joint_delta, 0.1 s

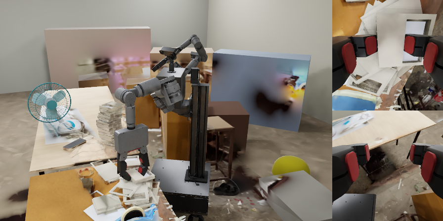R joints 132 38 134 111 137 -101 -136, 298 -464 368, 77 0 -63, -1 -100 -1, 106. L joints -144 34 165 -77 -113 80 91, 149 864 56, -1 -1 -100, -74 -68 1, 40. Torso joints 507. Base. Head 61 34. Camera -264 2218 950, 16 -93 -34, -99 -17 0

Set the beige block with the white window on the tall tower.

L500499501500500499500490 B500500500
